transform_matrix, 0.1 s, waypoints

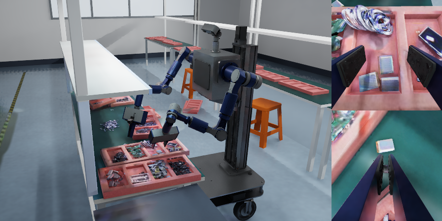R 560 -39 53, 35 27 -90, 62 -78 0, 7. L 438 169 60, 1 -63 -78, -100 -2 1, 66. Camera 940 1678 857, -32 -88 -34, -94 34 0
right matrix: 0.700 0.624 0.347 0.560 0.561 -0.782 0.273 -0.039 0.441 0.004 -0.897 0.053; gripper: 0.007
left matrix: 0.016 -1.000 0.007 0.438 -0.775 -0.017 -0.632 0.169 0.632 0.005 -0.775 0.060; gripper: 0.066

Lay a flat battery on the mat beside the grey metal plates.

right matrix: 0.700 0.629 0.340 0.568 0.568 -0.778 0.269 -0.031 0.433 0.005 -0.901 0.051; gripper: 0.000
left matrix: 0.017 -1.000 0.006 0.443 -0.786 -0.017 -0.618 0.170 0.618 0.006 -0.786 0.057; gripper: 0.036
